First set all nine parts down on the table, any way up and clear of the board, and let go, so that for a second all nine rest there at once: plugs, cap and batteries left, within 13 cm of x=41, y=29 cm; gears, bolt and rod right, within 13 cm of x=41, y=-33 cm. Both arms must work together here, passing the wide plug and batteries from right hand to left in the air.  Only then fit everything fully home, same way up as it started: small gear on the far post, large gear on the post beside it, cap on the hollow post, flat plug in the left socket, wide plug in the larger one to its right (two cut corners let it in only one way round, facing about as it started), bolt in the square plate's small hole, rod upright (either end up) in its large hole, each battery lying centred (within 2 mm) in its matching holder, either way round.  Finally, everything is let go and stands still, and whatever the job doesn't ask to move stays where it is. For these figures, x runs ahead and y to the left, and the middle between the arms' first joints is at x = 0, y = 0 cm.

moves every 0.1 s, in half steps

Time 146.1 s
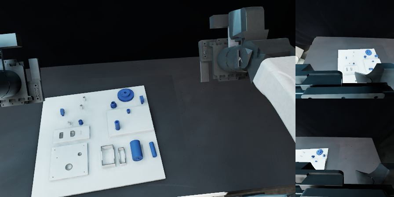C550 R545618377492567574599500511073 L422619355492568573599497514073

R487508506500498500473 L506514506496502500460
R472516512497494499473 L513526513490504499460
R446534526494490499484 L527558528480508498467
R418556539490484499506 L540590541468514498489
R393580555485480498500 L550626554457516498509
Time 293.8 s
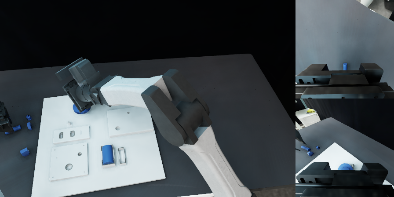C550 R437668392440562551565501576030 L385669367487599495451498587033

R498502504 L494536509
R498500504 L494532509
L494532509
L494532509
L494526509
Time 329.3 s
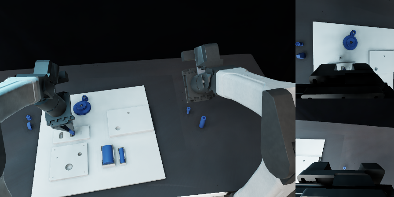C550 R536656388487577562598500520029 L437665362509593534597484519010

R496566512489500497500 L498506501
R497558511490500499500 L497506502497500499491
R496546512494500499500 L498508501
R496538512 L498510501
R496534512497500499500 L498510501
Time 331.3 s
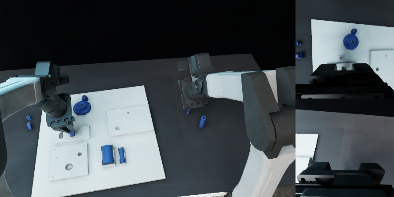C550 R535670390488582556598500520029 L437667362509594533597484519010

L501504502
R501504497 L501504502
R501504497 L501504502
R501504497 L501504502
R501502497 L501504502
L501504502
L501504502
L501504502
L501504502
L501504502
L501504502
L501504502
L501504502
L501504502
R502502499498500501472 L501504502
R502502499498500501472 L501504502
R501502497498500501487 L501504502
R498502497498500501491 L501504502
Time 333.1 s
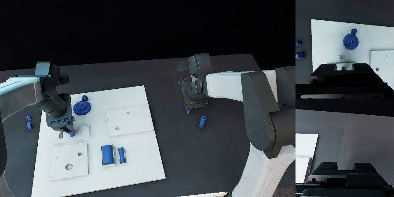C550 R535670390488582556598500519010 L437667362509594533597484519010

R499502498498500501491 L501504502
R499502498498500501491 L501504502
L501504502
L501504502
L501504502
L501504502
L501504502
L501504502
L501504502
L501504502
L494504506499498503491
L486504508500498504491
L481504512503496508491
L481504512503496508491
L478504514504496510491
L473504517505494511491
L468504520507494515491
L467504518507494515491
L467504518507494515491
L468504520507494515491
L467504518506494513491
L468504520506494513491
L471504518506494513491
L477498512505496511491
L477494512505496511491
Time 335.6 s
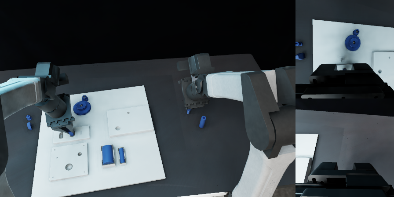C550 R535670390488582556598501519010 L436668362507594533597485520009

L477492512505496511491
L481494512508498514491
L486496508511498517491
L491498508512500519491
L494500506514500519491
L496498505513500518491
L498500501512498516491
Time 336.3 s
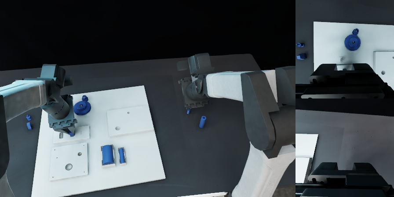C550 R535670390488582556598501519010 L437669362501594535598492519009

L501502497511498514491
L504504495510498513491
L505506492509498511491
L508508490508498509491
L508508490506498506491
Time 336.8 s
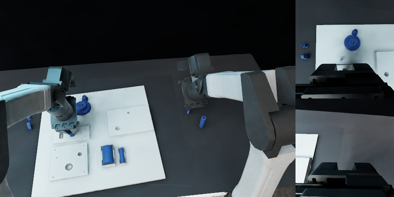C550 R535671390488582556598501519010 L437670362493592539598500518009

L506508491
L506508491
L505508490
L505508490
L505508490
L508508490
L507508489
R501484497 L503496493502500499514
R502466499 L502482496502500499514
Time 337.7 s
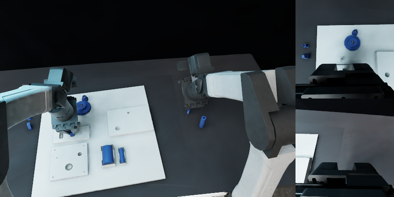C550 R535671390489583555598501519010 L436670362491591540598502519018

R491436494 L502482496502500499514
R478404495 L510484494
R460388496511496503491 L515486493500504493500
R444378492517494504491 L516486495500504493500
R426398482517486504491 L516478495497504492500
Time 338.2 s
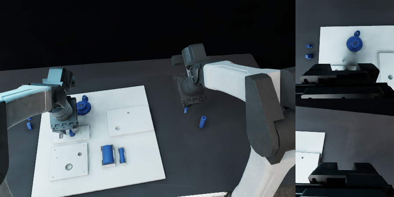C550 R529662386487586549597501523010 L435669363489591540598503520024

R417424476517482504491 L516470495497504492500
R395446464515474505491 L509442495497504492500
R376456455515468505491 L502418492496504490500
R358456449516462507491 L486410490497504492500
R351456446517460508491 L475410487499504491500
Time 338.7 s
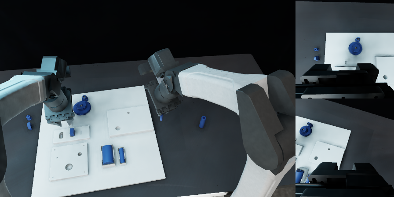C550 R505660373476587544588501547010 L432661366487590541598504522024

R351458449515462509491 L459434487501502490500
R348458453515462512491 L450460488501500490500
R343464458515462512491 L426480494504498491500
R343472456512460512491 L411486504508498490500
R343474451511460510491 L409488516513498490500
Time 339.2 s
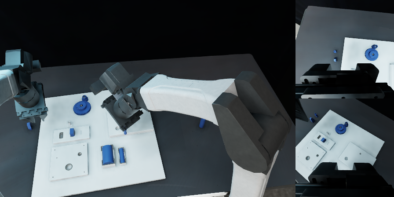C550 R475660359463586535570501572010 L411656365480589541594506533024

R342472450509458511491 L413492530517500489500
R350468451509460511491 L445494536517506489500
R358468453507460512491 L473498536514510489500
R388474463506468510491 L503496528510512486500
R411478470505472509491 L523494526509514488500
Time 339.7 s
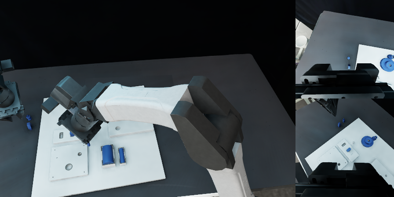C550 R449660348455585526551500586010 L395657367476586545592505539024

R441494480503482505491 L530492522506514487500
R457506487502488503491 L532494518506512487500
R469508491500494504491 L531494516506512487500
R476502496500494504491 L532496513504512488500
R476490499503496508491 L528496511504510488500
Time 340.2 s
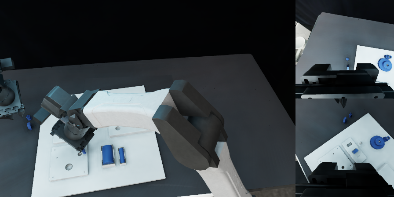C550 R446666346458588523547500588010 L396656369479586546593503537024

R472484501504496510491 L522496510504508491500
R471478502505496511491 L519500505500506493500
R471476502505496511491 L513500502
R473476502505496511491 L509502499
R473476502505496511491 L504504495
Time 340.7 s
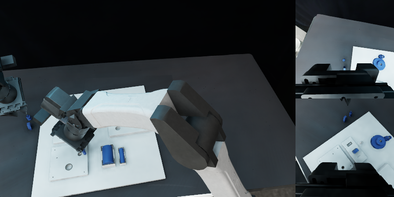C550 R446667346459588522547500588010 L398655371484585550594498533024

R472476501505496511491 L502506492
R472476501505496511491 L499506491
R475476501505496511491 L499504491
R479480504504496510491 L499504494
R484484505504498510491 L498502497
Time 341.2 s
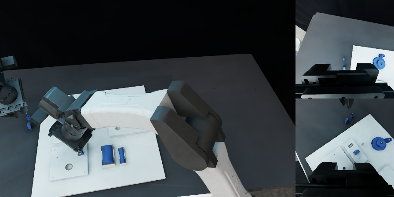C550 R444666345457588522546500589010 L399656370485586548594498533024

R485486507504498510491
R490488506503500508491
R495490503
R498492501
R503494501
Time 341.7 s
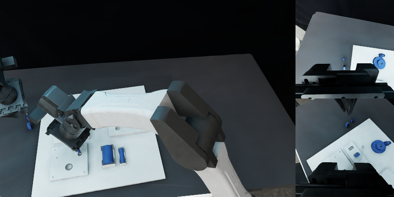C550 R442665346454586523545501589010 L399656370485586548594498533024

R504494500
R504496500
R504496500
R504496500
R504496500
R504496500
R504496500
R504496500
R502496499
R502498499
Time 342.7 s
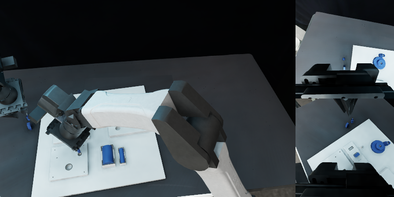C550 R442665346454586523545501589010 L399656370485586548594498533024

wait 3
R503504498499502498491
R503506498496504498491
R504510495496506498491
R504512495495506496491
R506514494495506496491
R507516496495504496491
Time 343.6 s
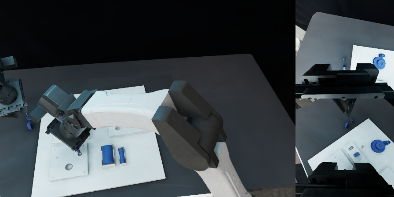C550 R442665346454586523546502589010 L399656370485586548594498533024

R507518496497504495491
R508520497496502493491
R508522497496502493491
R508522497496502493491
R507524496496502493491
R507526496496502493491
R507530496495502491491 L500510500498506501500
R507532496495502491491 L499520503497512499500
R507534496495502491491 L498536504494520499500
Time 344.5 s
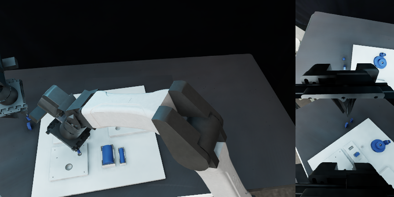C550 R442665345454586523547502588010 L399657370485587547595499531024

R507536496495502491491 L499546506493528500500
R508538497495502491491 L499546510494530499500
R507540496494502490491 L498538513497528499500
R507542496494502490491 L497522514502520499500
R507542496495502491491 L498516515504514500500
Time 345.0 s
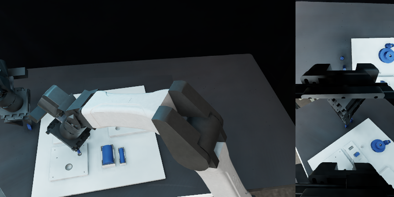C550 R442665345454586523547502588010 L399666369493591541598500517024

R505542497495502491491 L497512518506508499500
R505544497495502491491 L496514517506504499500
R503542498495502491491 L497514514505504497500
R503544498495502491491 L498512513
R502542499495502491491 L497514511503502498500
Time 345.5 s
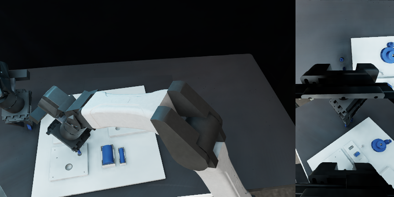C550 R442666345454586522547502588010 L399669370494591541599500514024

R502538499496502493491 L499516510
R500536500497502495491 L499516510
R500532500497500495491 L499510510
R500532500497500495491 L501504509
R499532498497500495491 L500502507
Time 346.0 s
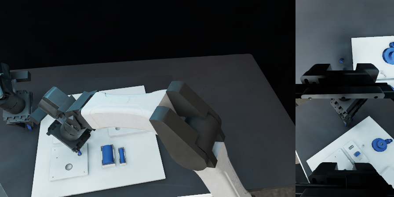C550 R442666345455586522547502588010 L398671370494591541599500514024

R499532498497500495491 L501502506
R499528498 L502502503
R500524500 L503504501
R502522499 L502506496
R503522498497500495491 L501506494
